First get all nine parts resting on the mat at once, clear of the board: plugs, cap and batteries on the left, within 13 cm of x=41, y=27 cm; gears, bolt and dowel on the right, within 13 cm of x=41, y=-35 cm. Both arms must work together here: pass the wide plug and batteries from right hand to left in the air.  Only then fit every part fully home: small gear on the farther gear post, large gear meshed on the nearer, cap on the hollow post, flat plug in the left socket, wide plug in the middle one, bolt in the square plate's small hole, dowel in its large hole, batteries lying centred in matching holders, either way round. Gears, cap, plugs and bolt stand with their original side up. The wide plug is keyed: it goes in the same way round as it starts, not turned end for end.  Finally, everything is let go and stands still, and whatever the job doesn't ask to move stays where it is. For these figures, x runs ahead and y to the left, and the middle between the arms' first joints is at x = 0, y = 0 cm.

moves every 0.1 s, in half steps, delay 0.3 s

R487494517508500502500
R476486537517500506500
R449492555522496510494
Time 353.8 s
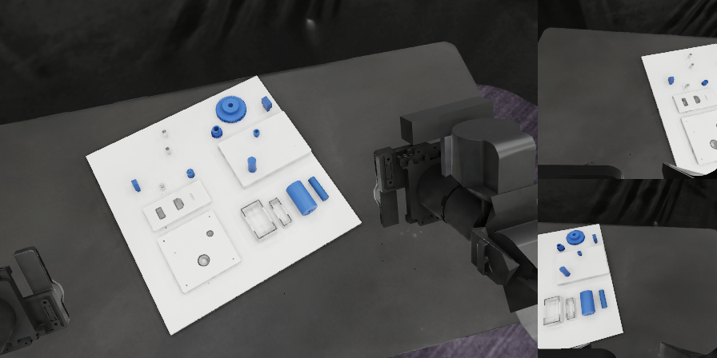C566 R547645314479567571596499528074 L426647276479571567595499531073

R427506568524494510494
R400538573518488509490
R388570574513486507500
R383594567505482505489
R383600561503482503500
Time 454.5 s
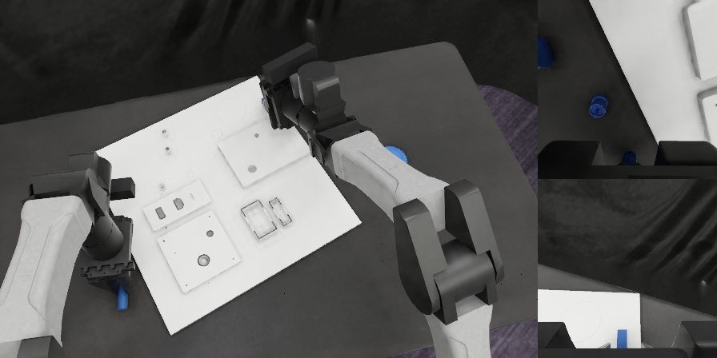C566 R502688379450544575583500555033 L440694287502599487599499513012

R491518502 L501510498
R491516502 L501510498
R491512502 L499508498
R491508502 L499506498
R491506502 L501506498
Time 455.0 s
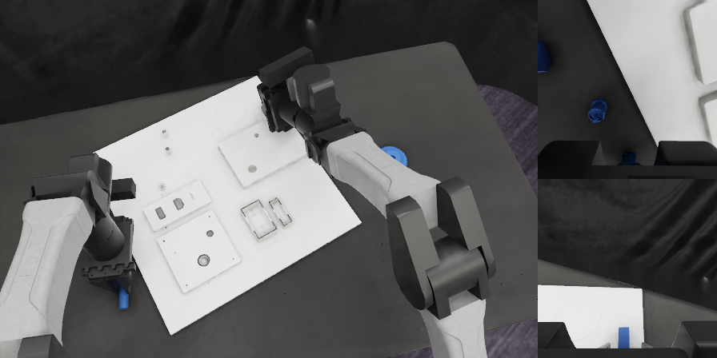C566 R501691379451545574583500555033 L440695287502599487599499513012

R491506502 L501506498
R491504502 L501506498
R493506502 L501506498
R496504501 L499506498
R500506500 L501506498
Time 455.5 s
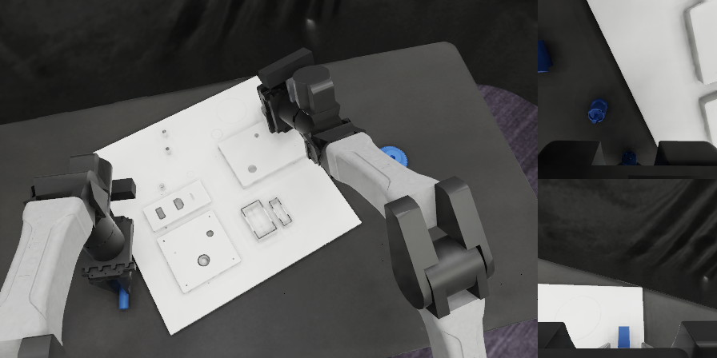C566 R501691379450544575583500555033 L440695287502599487599499513012

R502504499 L501504498
R502504499
R502504499
hold
hold
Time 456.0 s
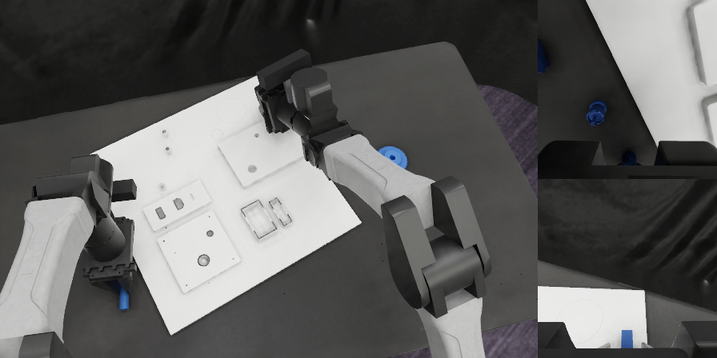C566 R500691379450543575583500555033 L440695287502599487599499513012

R502502499498500499472 L500498500498500501518
R501502498498500499472 L500496500498500499518
R501502498498500499486 L500496500500500500517
L499492502
L499492502
L499492502
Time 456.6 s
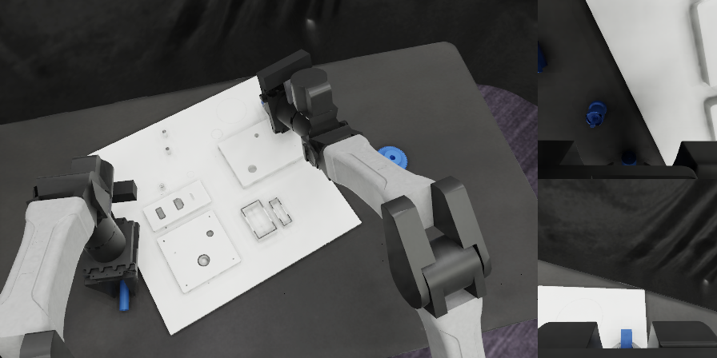C566 R500691379450543575583500555010 L440696287502599486599499513030

L499492502
L499492502
R501490498 L499492502
R502476499 L499492502
R502458499 L499492502
R502440499 L499492504
R506416500503502497490 L499492504
R508392502510504494490 L499494504
R496356484529506493490 L503476490496500499500
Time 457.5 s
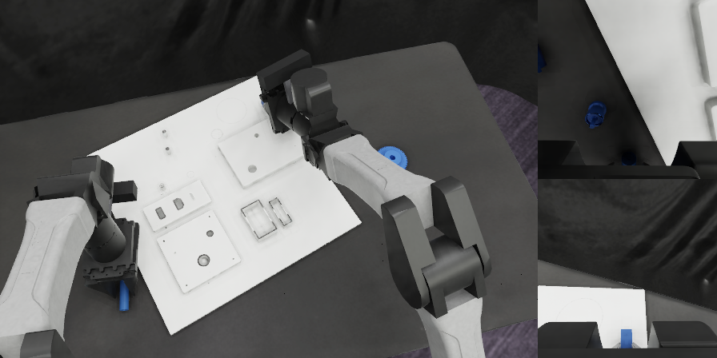C566 R500691379450545575583500555010 L440696287502599486599499513029

R481320468550506492490 L505458474488500499500
R459322425559500488490 L508440471486500496500
R443336401563496487490 L511430466486498496500
R439368383558496484490 L525426482495490488500
R449396379550498482490 L538420497505484481500
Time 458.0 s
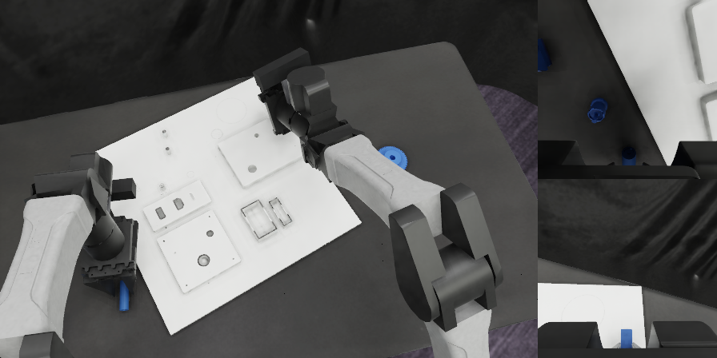C566 R500683372456544578585491553010 L440692287502599485599499513029

R458408382546500481490 L557406513519464466500
R465410381544500482490 L575396520527448451500
R467404382546500483490 L575384513529436444500
R463402381545500485490 L570380508530432440500
R461404380545500485490 L559388528538434442500
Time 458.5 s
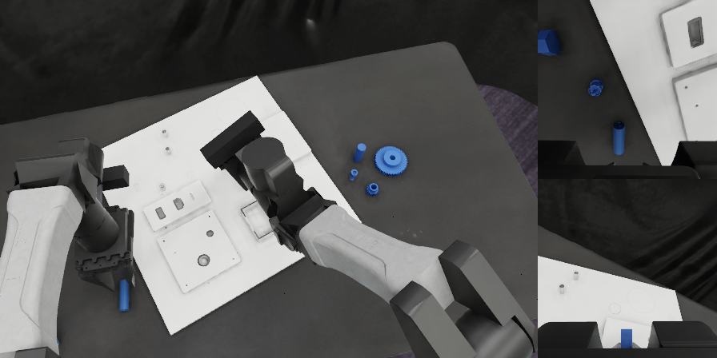C566 R486678339455536582575466557010 L446679289517598493595485526029

R461410378543500486490 L549396558551436445500
R460418376540498488490 L541402566555440448500
R460422376538496489490 L535400555552444451500
R454426385532490498490 L524424533545456462500
R449428396528486505490 L514448518538466473500
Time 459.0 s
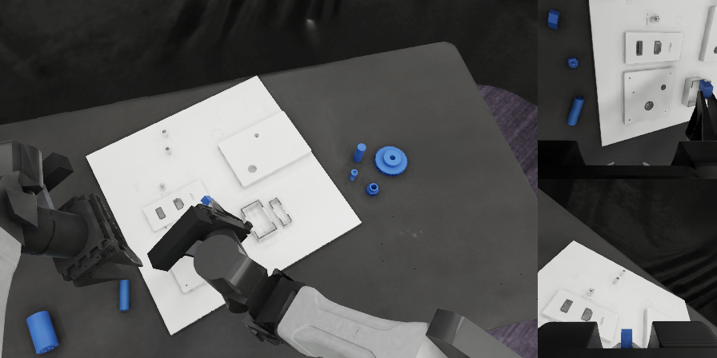C566 R473674310452528583563445555010 L453660292540587528570451552029

R463454435516486508490 L510500509524482488500
R478482465508488508490 L509542506509492498500
R494488492505494505490 L517558498496500499500
R499486504505498505490 L526556488488504497500
R495482505505498505490 L523538490490502497500
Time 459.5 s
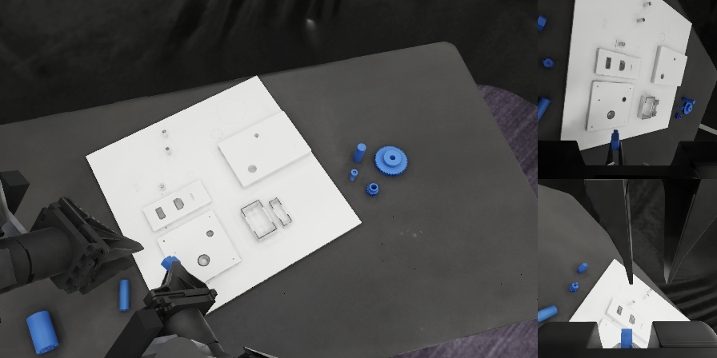C566 R464672291443522579555439557010 L455655293542577548556436554029

R497482505505498505490 L516530494493502496500
R497482505505498505490 L507526498495500497500
R497482505505498503490 L504522499
R497484503 L504524499
R499488504 L504522499
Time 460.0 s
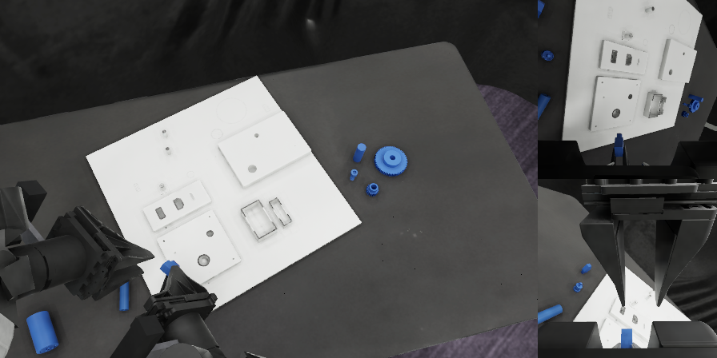C566 R464672291443522579555439557010 L457660291543578545556438554029

R499492502 L504520499
R499494502 L504514501
L504510501
L504506501
hold
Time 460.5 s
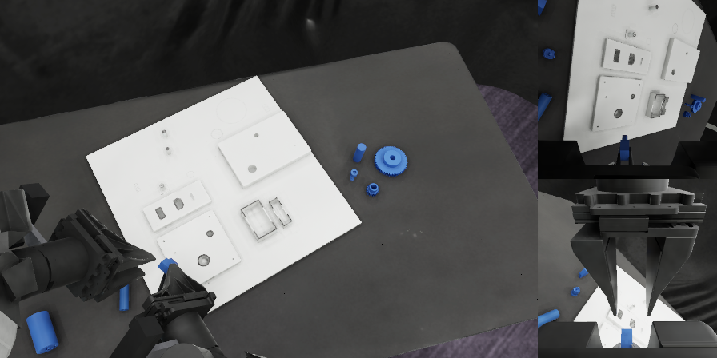C566 R464671291442519579555438555010 L457662291544579544556438555029

hold
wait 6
L504506507502500499500
L508512517506498500500
L508512517506498500500
L508514517
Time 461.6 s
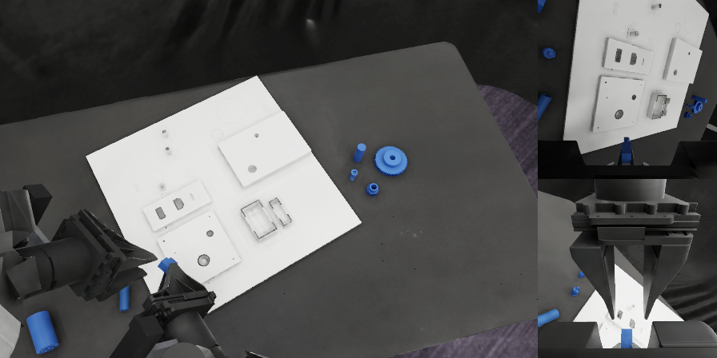C566 R464671291442519579555438556010 L458663291544579544555438556029

L506514516
L505514514
L504514509
L504514507499500502500
L503514503498500501500
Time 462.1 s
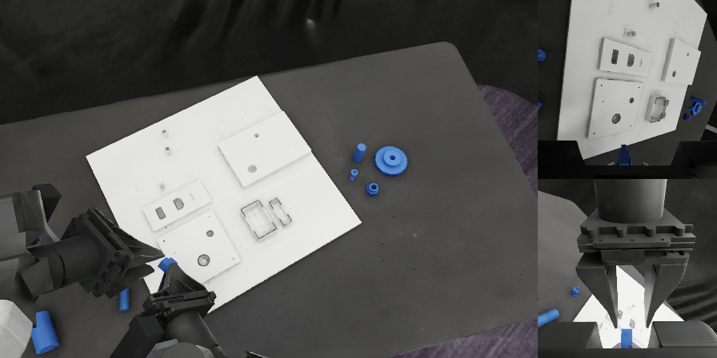C566 R464671291442519579555438556010 L460666293544577545555437555029

L506516502
L502514501496500501500
L500510500
L498504501
hold
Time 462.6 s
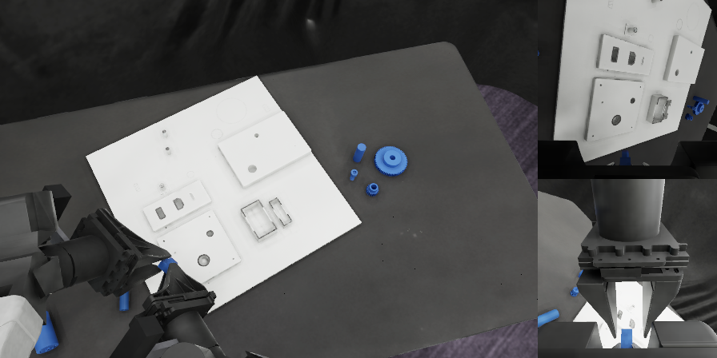C566 R464670291442519579555438556010 L462669294545578543555437555029

L498498501
L496498501
L496498501
L498498501
L496498501
L498498501
L498498501
L498498501
hold
L498496501
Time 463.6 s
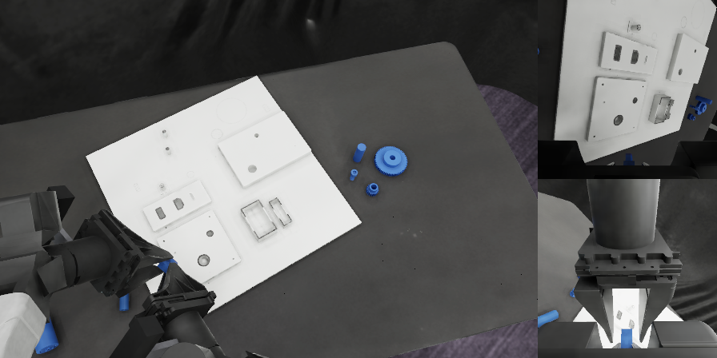C566 R464670291442519579555438556010 L462670294545578543555438556029

L500496500502500501476
L500496500502500501476
L500496500502500501489
L500496500
L500496500
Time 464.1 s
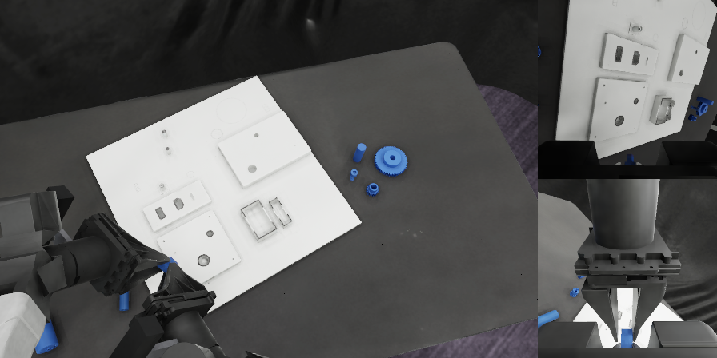C566 R464670291442519579555438556010 L462670294545579543555438556009

L500496500
L500496500
L500496500
L500496500
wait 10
R500500500500500500520
R500500500500500500520
R500500500500500500519
hold
hold
L500504500
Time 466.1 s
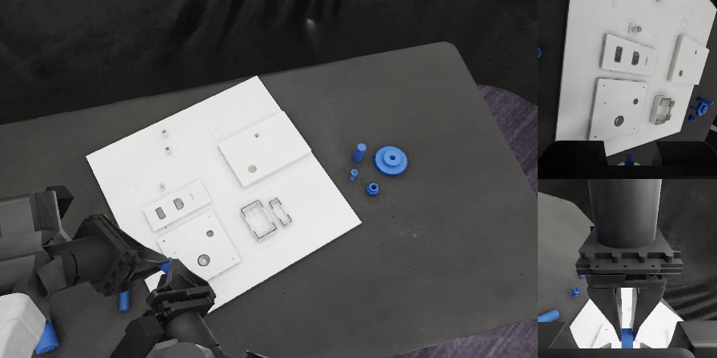C566 R464670291442519579555438556030 L462669294544578543555438555009

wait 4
R514496493499504502500
R529492485499510502500
R543486462497510503500
R554484442494508507500
R565496449486506515500
R577508473479506524500
R597528517475510526500 L481514493498514514491
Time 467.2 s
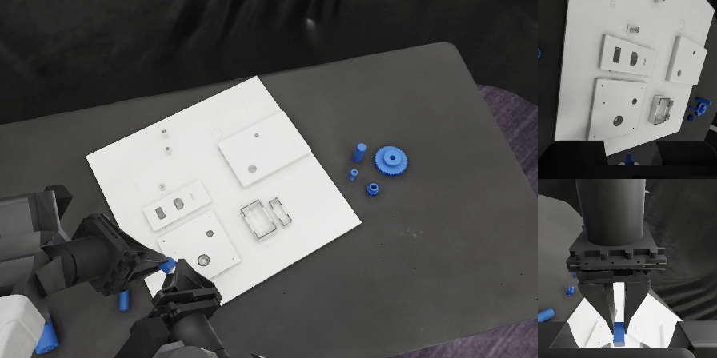C566 R468666288443518580558439554030 L462669294544578544555438555009

R608540545472514528500 L462524486501526527491
R612546562470514527500 L443530419466542535491
R608544561472512530500 L431538352428552537491
R601538557471508532500 L401538342412556543491
R596536554473506532500 L383532348411558547491
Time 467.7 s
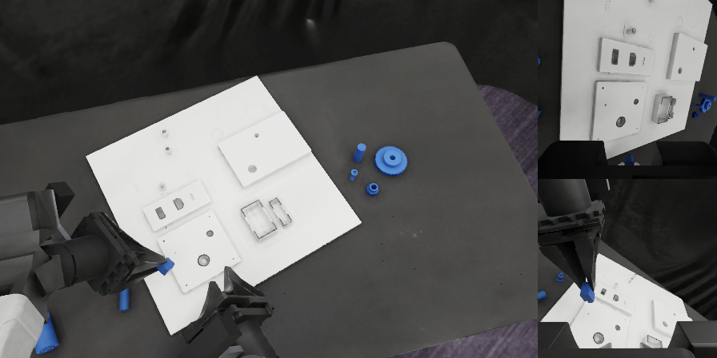C566 R492669293450521584572457554030 L458669291541583538569445547009

R591532555473506532500 L369524383425556551491
R592534553473506532500 L364516411437554552491
R595534556473508532500 L373520448452546550491
R599538555474508530500 L383532480466538545491
R605538558474512528500 L424554489474522528491
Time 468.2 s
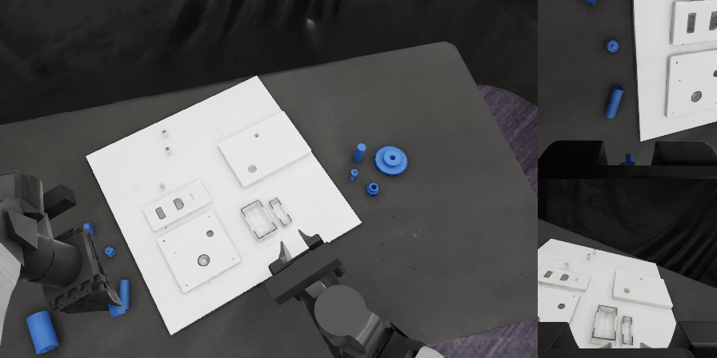C566 R515673308459525588586477547030 L440674277521598497590482539009

R609538559476516527500 L462570486479508511491
R602536562484520523500 L487568488485500500491
R593532565492522516500 L498568491489496495491
R557542544494516509500 L497550495492496498491
R529546524496510501500 L496536499494496498491
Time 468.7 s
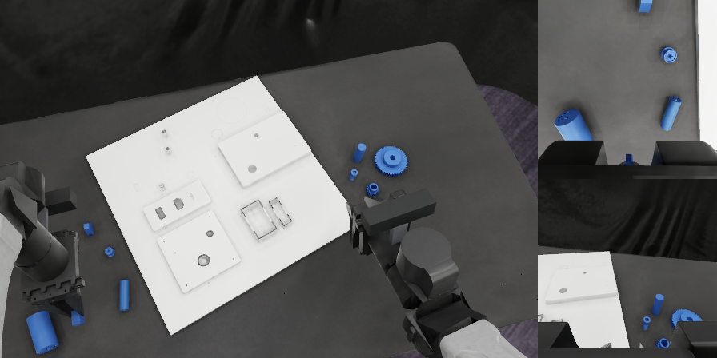C566 R546678324476531592597498526030 L428683275505598483596500527009

R501530511 L497524497
R496516507 L497520495494496498491
R496504507 L498520493494496498491
R496504507 L498520493492496498491
R497506505 L498518491492496498491
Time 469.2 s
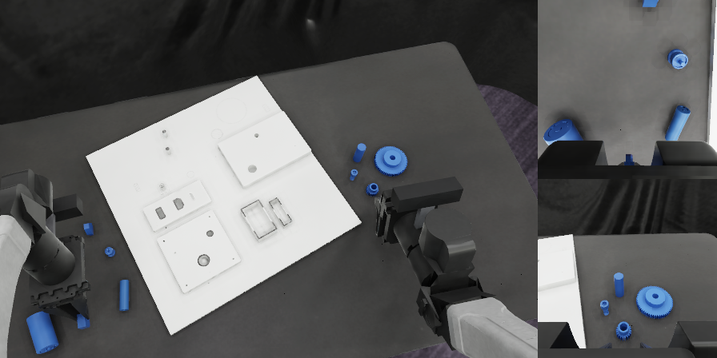C566 R552685327482536591598500519030 L428686276505598483596500527009

R497508503 L500512494494498498491
R496508501 L501504496
R498506499
R497504497
R497506495
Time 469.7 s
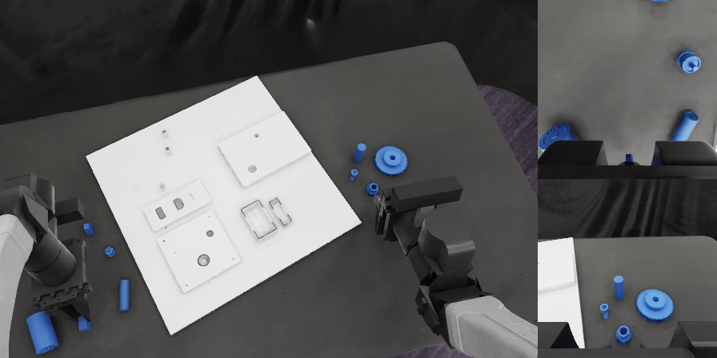C566 R552685328482534592598500519030 L428689275506598480596500528009

R497506495
R499504498
hold
hold
hold
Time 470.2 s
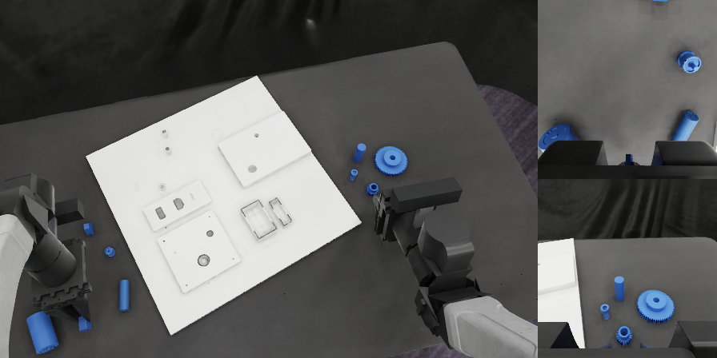C566 R552685328482534592598500519030 L428689275506598480596500529009

hold
L500504500
L500510500
L499510502
L498512506
L498516508
L498516506
L498518506
L498516506
L498514506
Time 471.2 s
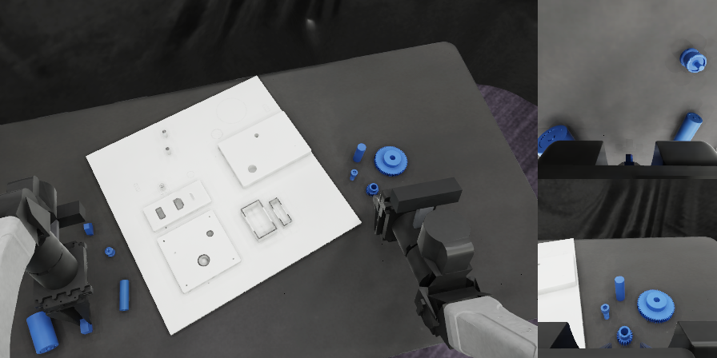C566 R552685328482534592598500519030 L428691274506598479596500529009

L498512506
L498510506
L498508506
L499508504
L499506502
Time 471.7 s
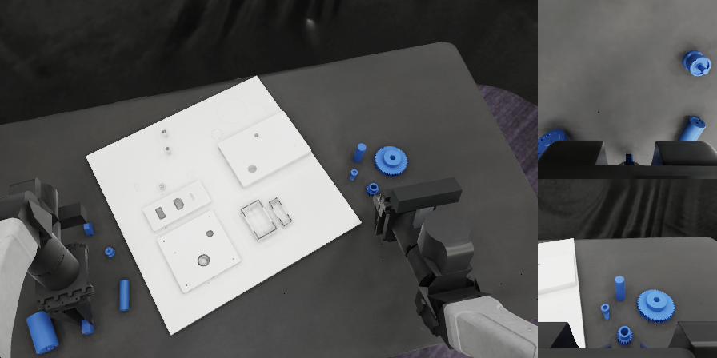C566 R552685328482534592598500519030 L428692274506598480596500529009

hold
hold
hold
hold
L500498500501500498523
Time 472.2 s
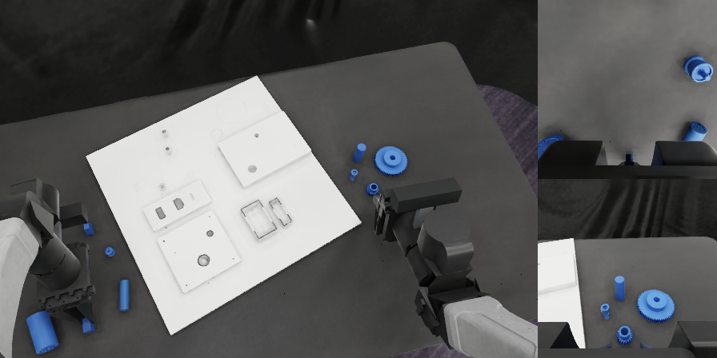C566 R552685328482534592598500519030 L428693275506598480596500529009

L500496500501500498523
L500496500500500500521
hold
L504478486494500498500
L507460473486500496500
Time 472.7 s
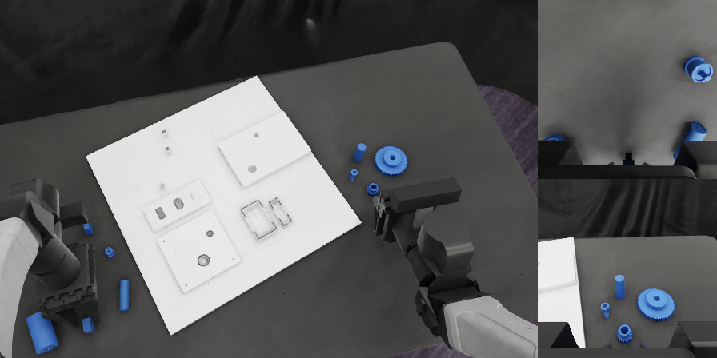C566 R552685328482534592598500519030 L428693275506598480596500529033

L509442473488500497500
L508426475488500497500
L501422498502500501500
L494420517513500505500
L487420509528498511500
